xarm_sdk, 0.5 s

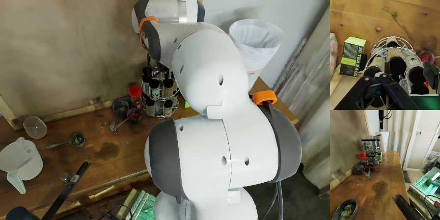R 410 290 318, 1 3 -100, -86 52 1, 53. Camera -186 25 898, 56 28 -78, 46 -89 2
arm.set_servo_cartesian([410.4, 289.6, 318.3, 179.6, 1.7, -121.1])
arm.set_gripper_position(515)

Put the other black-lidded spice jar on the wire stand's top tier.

arm.set_servo_cartesian([411.1, 291.2, 320.0, 179.4, 1.8, -121.1])
arm.set_gripper_position(518)
